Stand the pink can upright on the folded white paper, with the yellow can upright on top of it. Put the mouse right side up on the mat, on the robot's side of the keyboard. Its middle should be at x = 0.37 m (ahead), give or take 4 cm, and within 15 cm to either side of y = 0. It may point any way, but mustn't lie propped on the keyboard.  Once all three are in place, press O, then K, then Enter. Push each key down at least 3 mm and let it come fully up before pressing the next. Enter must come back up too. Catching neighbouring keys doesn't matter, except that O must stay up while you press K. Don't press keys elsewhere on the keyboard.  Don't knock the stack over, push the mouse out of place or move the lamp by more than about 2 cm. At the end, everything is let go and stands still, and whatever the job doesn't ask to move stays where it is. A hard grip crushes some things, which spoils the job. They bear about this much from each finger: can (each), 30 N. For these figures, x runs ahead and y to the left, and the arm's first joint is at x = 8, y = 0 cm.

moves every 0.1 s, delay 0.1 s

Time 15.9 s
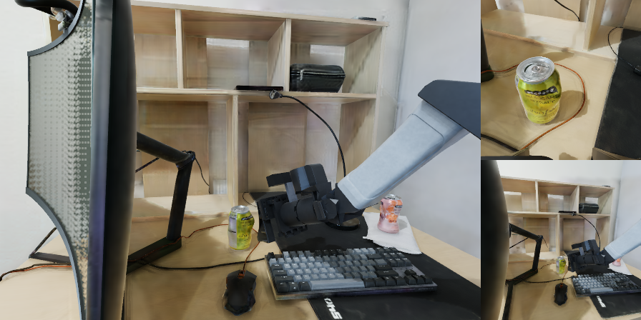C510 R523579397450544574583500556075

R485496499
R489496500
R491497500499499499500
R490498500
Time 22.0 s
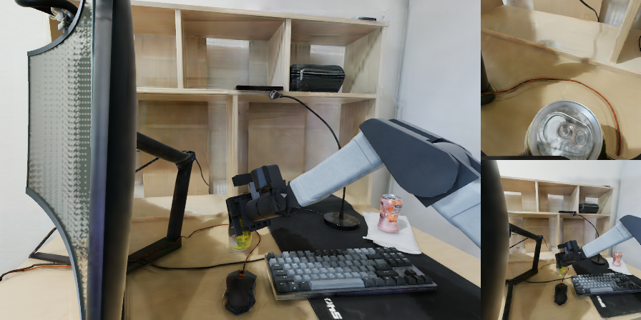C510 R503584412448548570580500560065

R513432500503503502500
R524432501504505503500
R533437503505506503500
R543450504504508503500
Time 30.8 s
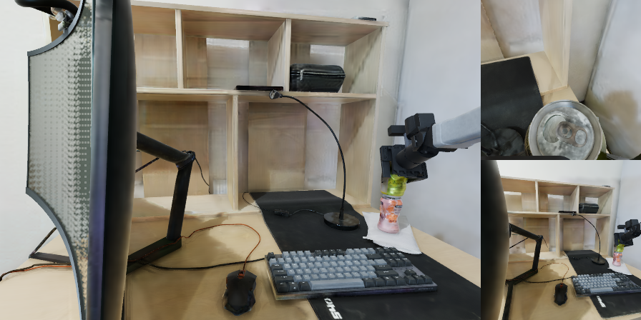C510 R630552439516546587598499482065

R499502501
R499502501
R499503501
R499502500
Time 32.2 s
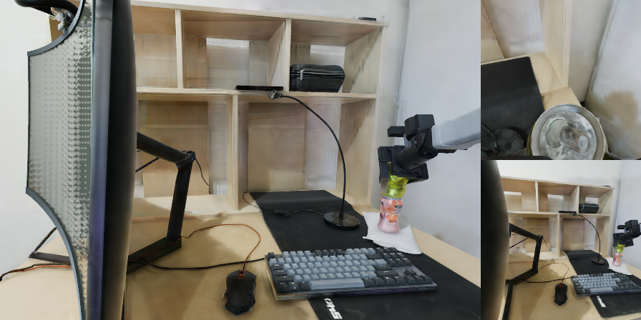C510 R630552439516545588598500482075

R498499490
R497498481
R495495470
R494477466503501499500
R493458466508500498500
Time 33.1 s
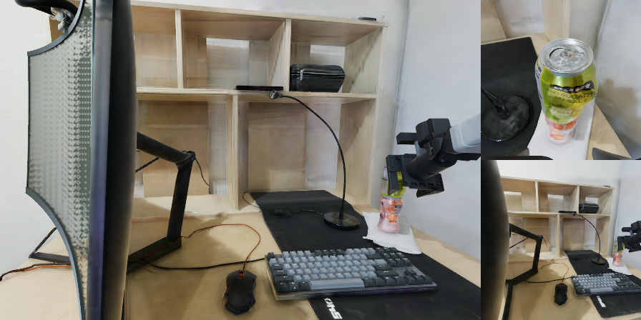C510 R626556419516551585598500482075

R465485478500500500500
R461489480498500500500
R462492478497501500500
R465494475495502500500
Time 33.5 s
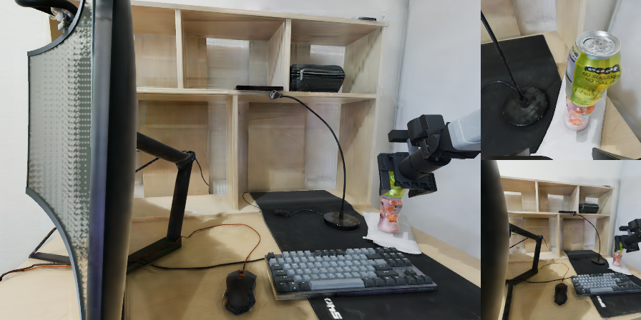C510 R614555413512551585599500486075

R466495473494502500500
R467495473494503500500
R467497472493503500500
R467498472493503500500
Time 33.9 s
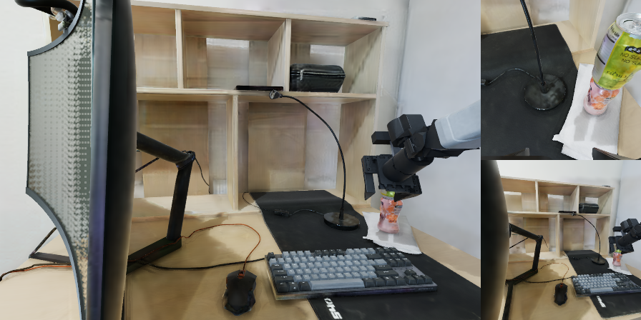C510 R601557407510556582599501488075

R468498472493503499500
R468498471493503499500
R469498471493503499500
R469498471493503500500
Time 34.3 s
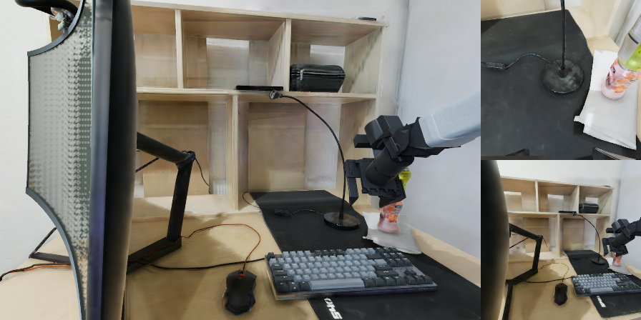C510 R589559402509561579599500489075

R470498471493503500500
R470497472493503500500
R469495473494503499500
R469494475494503499500
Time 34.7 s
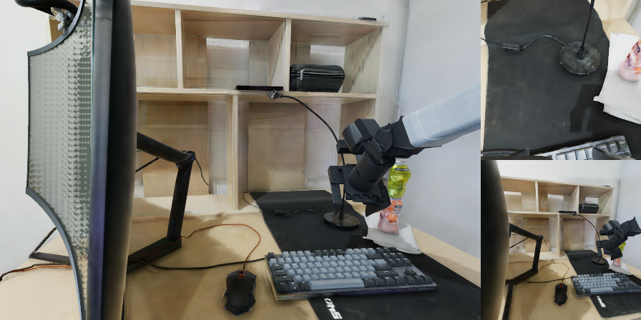C510 R575563394507568573600500491075

R468492477495503499500
R468492480495503500500
R468496481494504500500
R468502480493503499500
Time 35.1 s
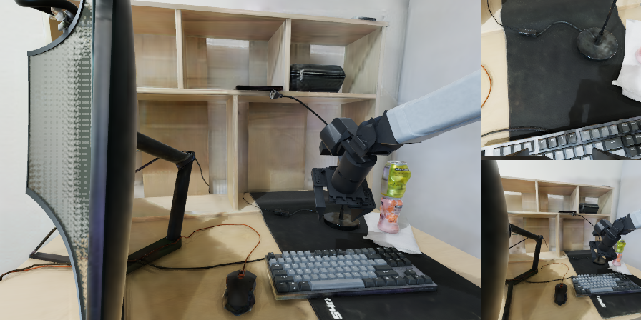C510 R562563387505572569600501492075

R468505479492503498500
R468504478492503498500
R468502479493503498500
R468500479493503499500
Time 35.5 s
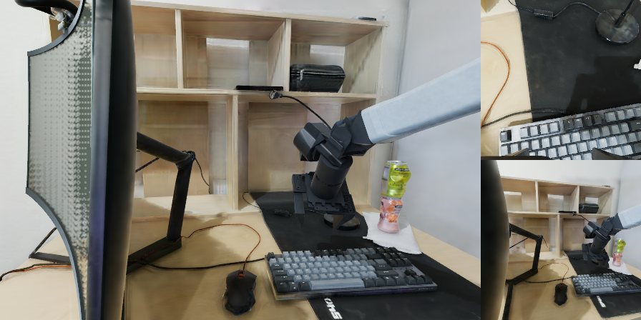C510 R549566381504577563600500493075

R469500479493503499500
R469501479493503498500
R469502479493502498500
R468502478493502498500
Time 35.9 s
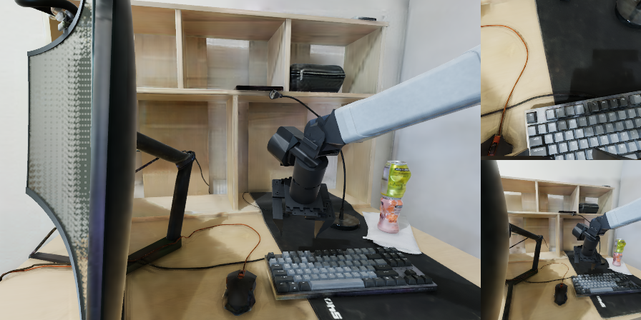C510 R536568375503581558600501493075

R468502478493502498500
R468502478493502498500
R468502479493502498500
R468502478493501498500
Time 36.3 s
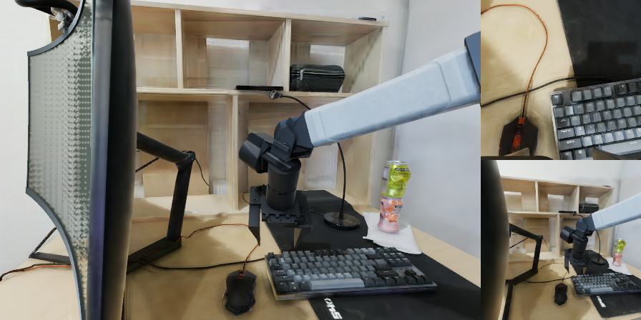C510 R523571368503585552600500494075

R470502478493501498500
R480500482494501498500
R484499484494501498500
R487498486495501499500
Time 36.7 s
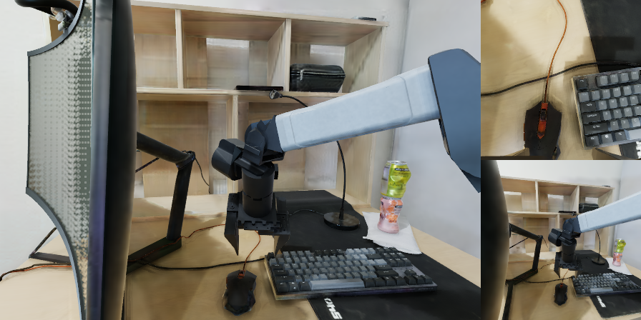C510 R512573363503588548600499495075

R486498487495501499500
R488498487496500499500
R490498488496500499500
R493498489497500499500
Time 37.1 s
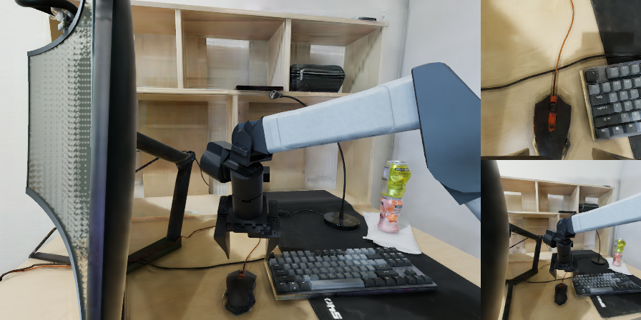C510 R508574361504589545600499494075

R494497492497500499500
R493496493497500499500
R492496493
R492497491
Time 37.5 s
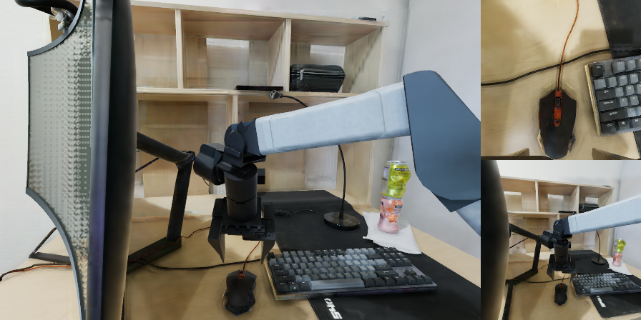C510 R505574360504590544600499493075

R495497491497499499500
R497497492
R499496495
R500495496
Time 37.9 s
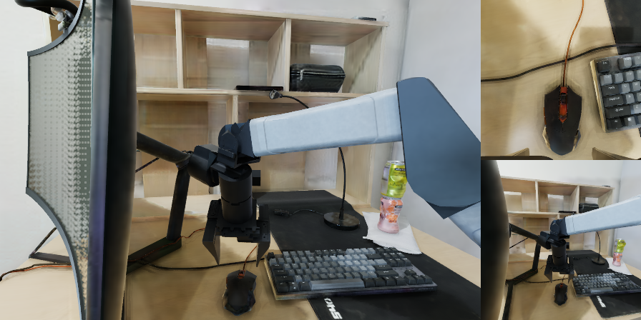C510 R503575358504591542600499494075

R500495497
R500495497
R500496497
R500498497
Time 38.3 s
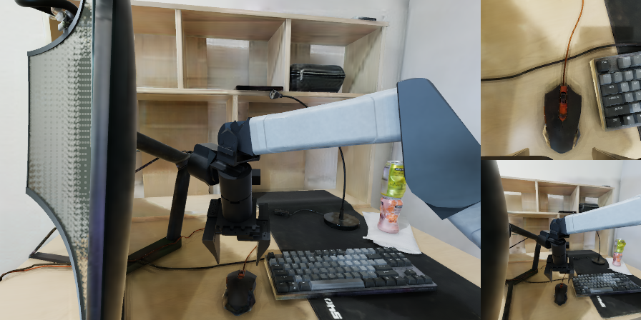C510 R503574358504591542600499494075

R500498498
hold
hold
hold
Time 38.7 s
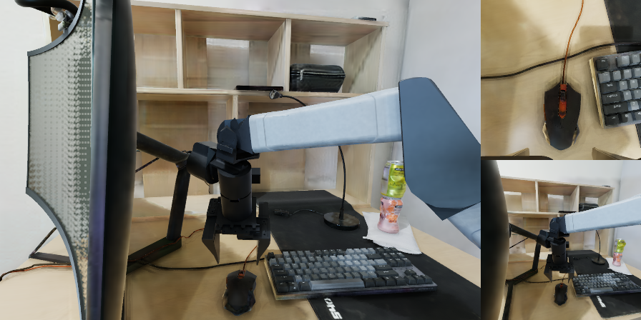C510 R503573357504591541600498494075

hold
R500510499500501500500
R501520498500503500500
R501530496500504500500
R501534495501504500500
R497527499502503502500
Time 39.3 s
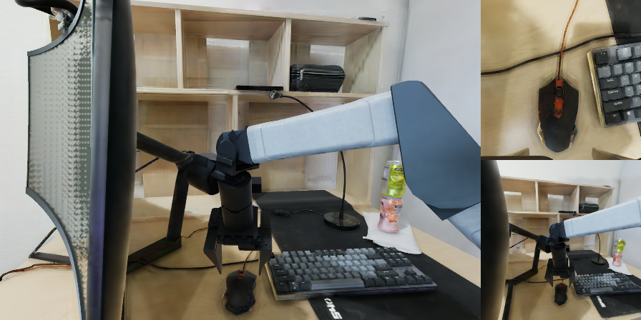C510 R505580355507592539600495492075

R494521504504502503500
R493516509505502504500
R495516510504502503500
R498516512503501502500
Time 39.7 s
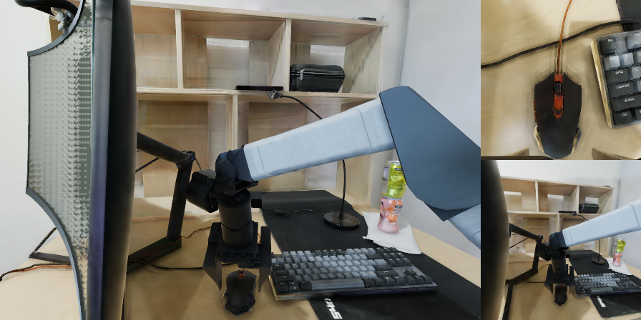C510 R504586354507592539599496490075

R500516514
R502513516
R503511517
R504507516
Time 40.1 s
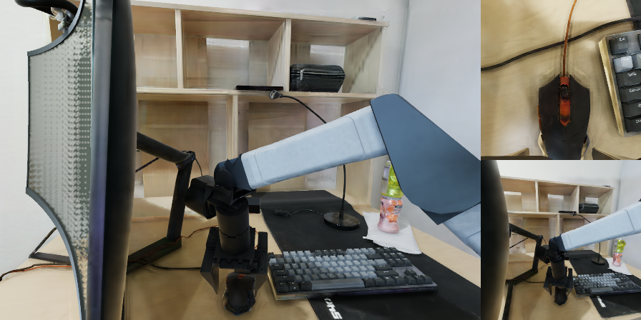C510 R503590356506592540599498490075

R503504517
R500500517
R498498517503499501500
R498499517503499501500
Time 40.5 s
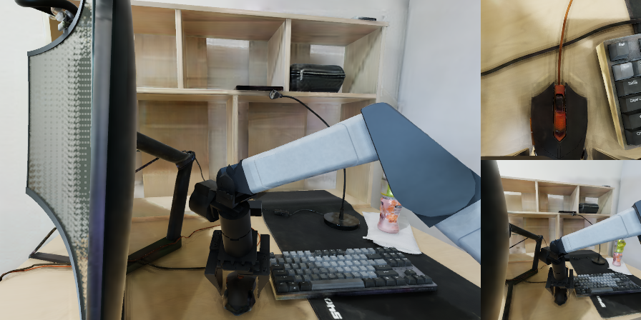C510 R504592359507592539599497489075

R500500516
R502502515
R503501513
R502500511
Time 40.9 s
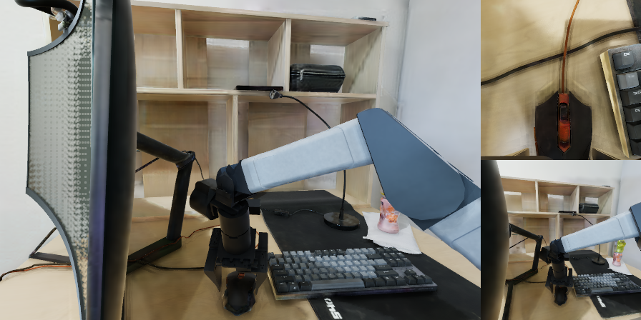C510 R504593361507591540599497489075

R501499509
R500498508
R501498507
R501499507
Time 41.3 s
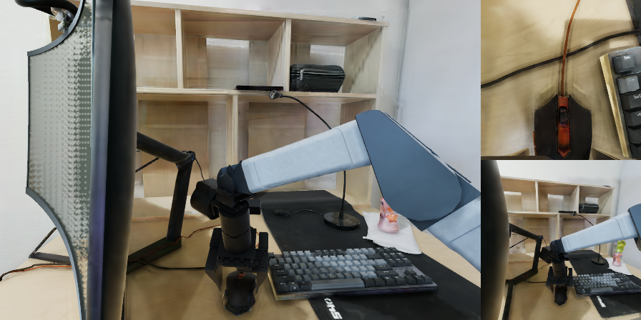C510 R504593362507591540599497489075

R501499507
R500499506
R500499504
R500499502
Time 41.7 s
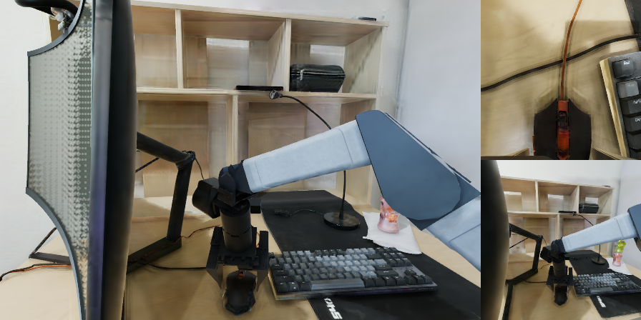C510 R504593364506591541599498490075

hold
hold
hold
R500500500500500500495
R500500500500500500495
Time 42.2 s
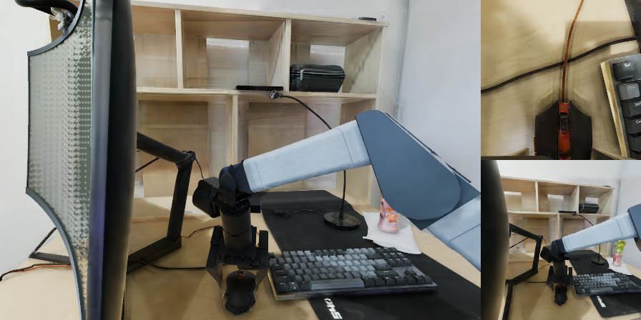C510 R504593364506591541599498490073

R500500499500500500490
R500500499500500500490
R500500500500500500490
R500500499500500500490
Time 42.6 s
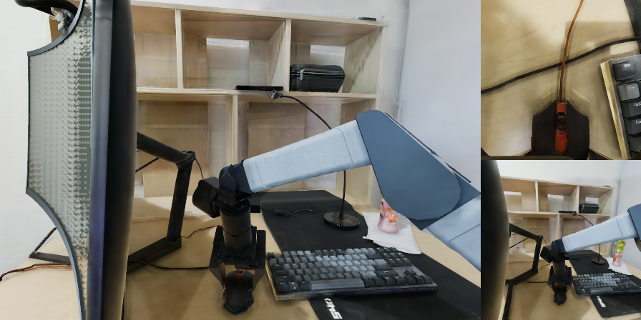C510 R504593364506591541599498490063

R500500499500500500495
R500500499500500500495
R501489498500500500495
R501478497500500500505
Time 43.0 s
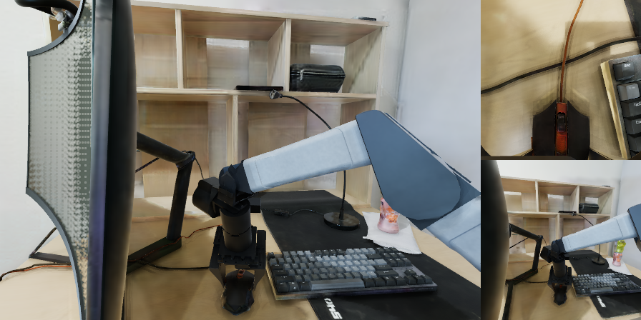C510 R504593364506591541599498490062

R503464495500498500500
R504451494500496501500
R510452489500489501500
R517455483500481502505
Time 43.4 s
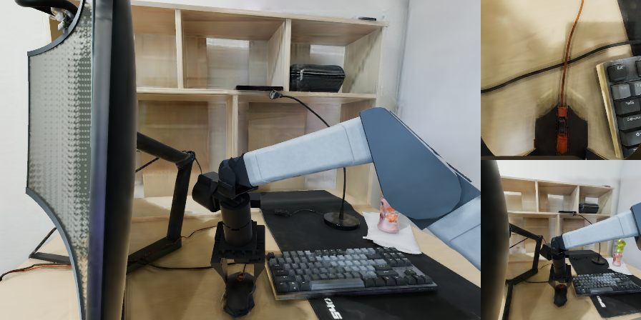C510 R504588364506591541600497492055

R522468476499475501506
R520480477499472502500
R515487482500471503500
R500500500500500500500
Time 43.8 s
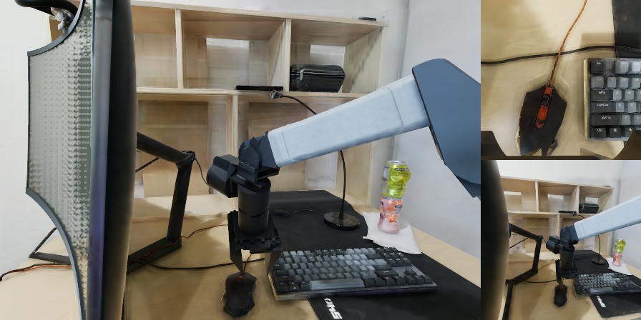C510 R513581357500592540599494513047

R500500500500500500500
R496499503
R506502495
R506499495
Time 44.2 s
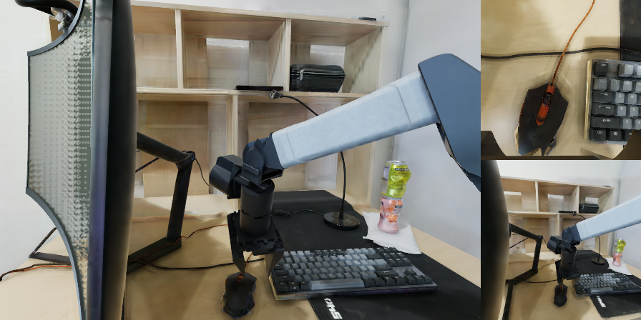C510 R513581357498591541599495516047

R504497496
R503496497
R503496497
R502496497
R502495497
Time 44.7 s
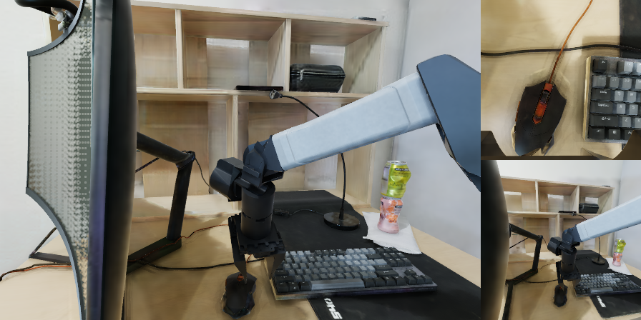C510 R513582357499592540598494516047

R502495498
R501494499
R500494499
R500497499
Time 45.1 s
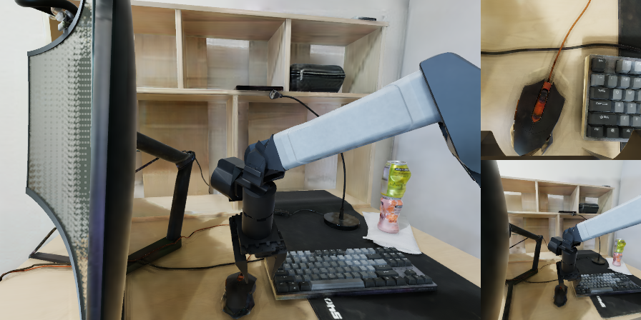C510 R514581356499592540598494516047

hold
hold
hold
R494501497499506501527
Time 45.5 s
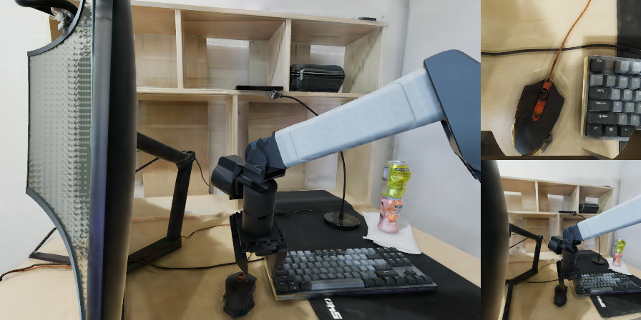C510 R514581356499592540598494516047

R488502496499511501527
R481502495499517502515
R476506496499520502500
R478517493497521500500
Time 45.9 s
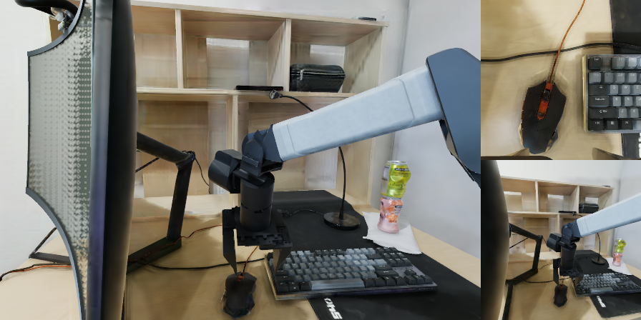C510 R511577356499591540600498507075

R485525491496521498500
R494531494496516497500
R499532497498511497500
R501531501499507497500
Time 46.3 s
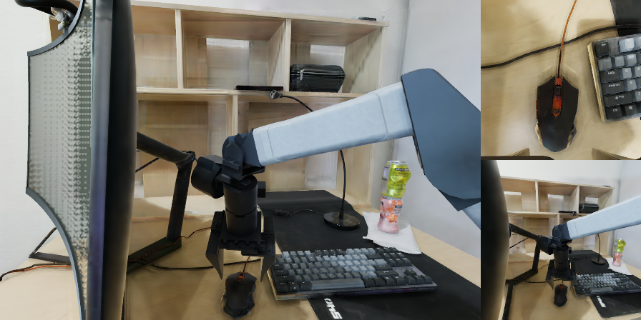C510 R505580353504592538600499491074

R501533503500505497500
R501534507500503497500
R500534511500502498500
R500531515
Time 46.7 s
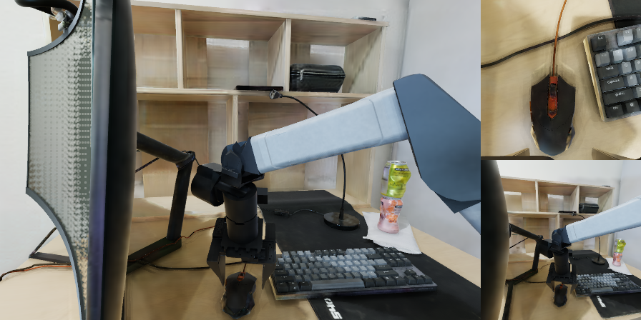C510 R506583353506593537599498488074

R500527517
R501524516
R500522515
R498520514
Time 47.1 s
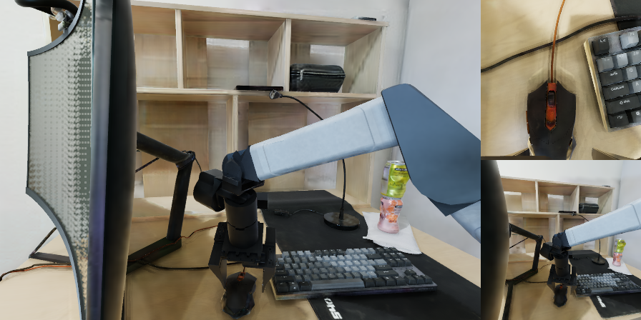C510 R507587356507593537599498487074

R496519515
R495518516
R495518517
R495518516
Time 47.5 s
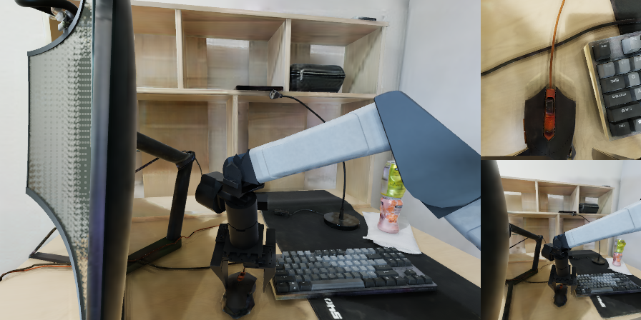C510 R507588358508593537599497487074

R496518513
R496517510
R497516508
R497516507
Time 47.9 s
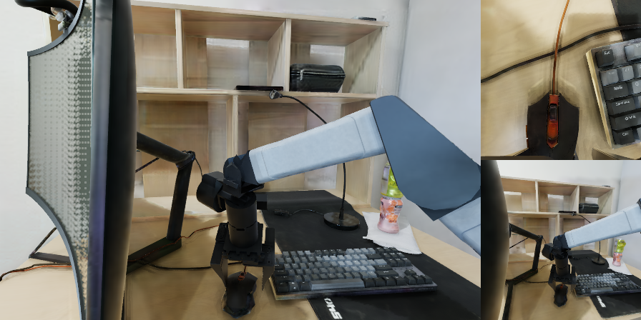C510 R507589360507593537599498487074

R497516507
R497517507
R498515506
R499510504
R499502502
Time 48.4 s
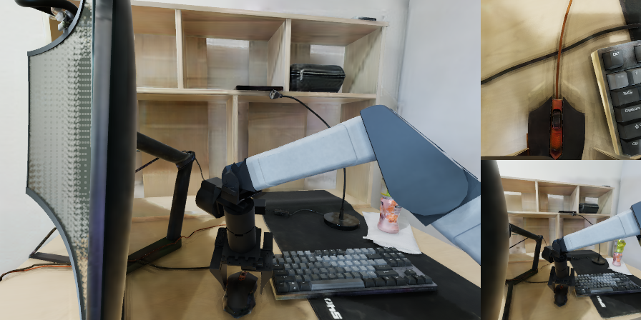C510 R506593361508593537599497487074

R498497501
R498496501
R499497500
R500498500
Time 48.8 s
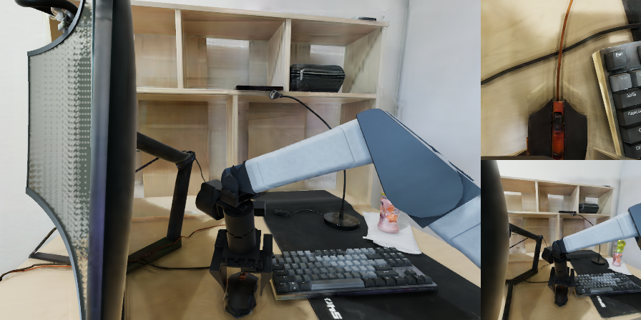C510 R506594362508593537599497487074

R500498500
R499497500
R500498500
R500498500
R500498500
hold
R500498500
R500498500
hold
R500498500
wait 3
R499498502
R498498504501500501500
R498498504501500501492
R498498504501500501492
R498498504501501501484
R499499503500500501484
R499498503500500501486
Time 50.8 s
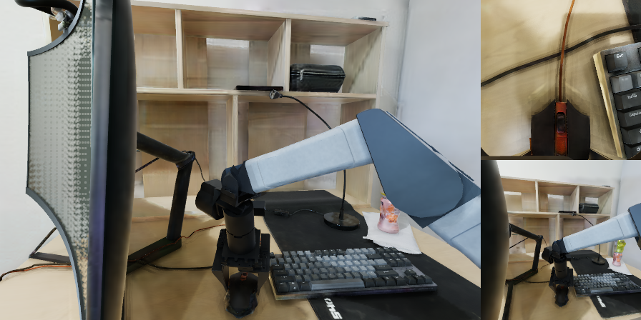C510 R506593362508593537599497487063

R499499502500501501487
R499499502500501501492
R499500500500500500492
R500490498500500500492
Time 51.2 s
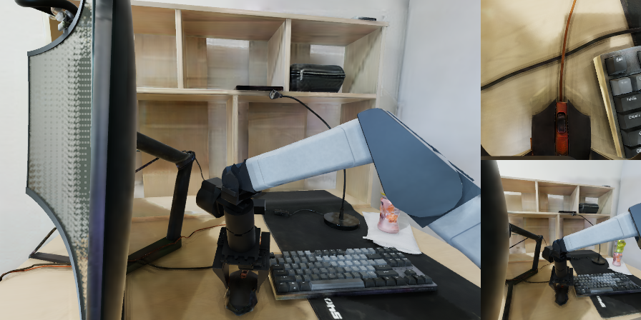C510 R506593363507592538599498487061

R500479497
R503466494499498499490
R506457491499496499490
R514462484499488498490
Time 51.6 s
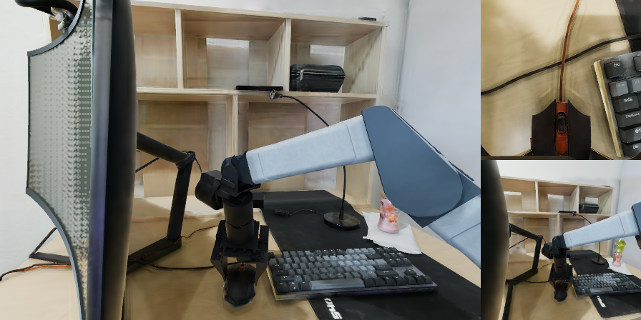C510 R504588364506592539599499487061

R521468478498480498490
R524478475498475499490
R521489476498472500490
R516496480499470501490
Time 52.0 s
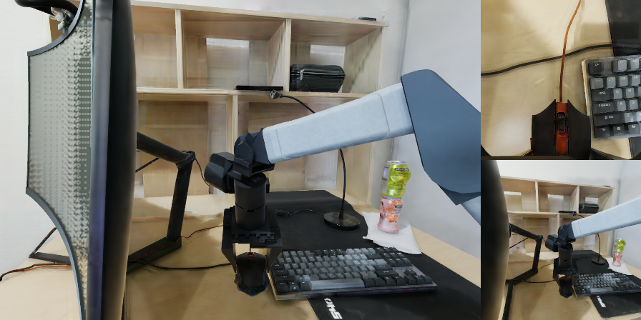C510 R511579358502592538600497503061

R514499483500469502490
R513498484500469503490
R512495485501469504490
R513494486501469504490
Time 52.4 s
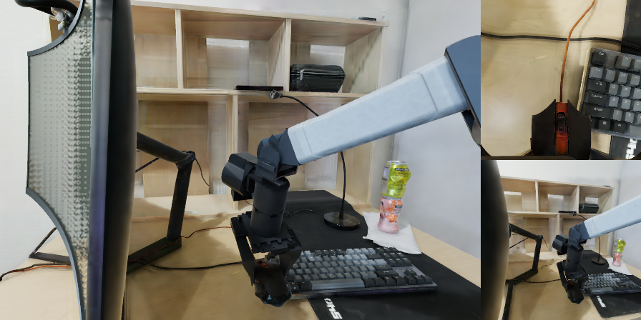C510 R518580352493593535595496531061

R514494487501468504490
R517496487500468503490
R520498488500468503490
R523500489500468503490
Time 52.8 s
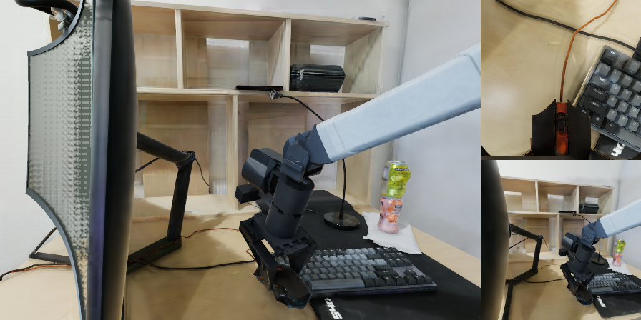C510 R525578349481593531583498556061

R525501490500468502490
R527501492500468502490
R527502493500467503490
R530503493500467503490
